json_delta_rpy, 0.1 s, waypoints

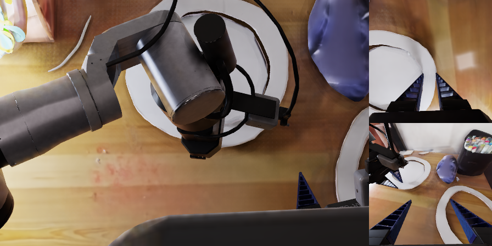R 245 -218 107, 81 13 -57, 17 -99 1, 103. L 325 -50 25, -9 -25 -96, -98 19 4, 33. Camera 135 8 876, 24 -1 -97, -6 -100 0

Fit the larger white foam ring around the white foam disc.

{"left": {"position": {"x": -4.0, "y": 1.7, "z": -2.4}, "rotation": {"roll": 0.2, "pitch": -0.1, "yaw": 0.1}, "grip": 0.00}}
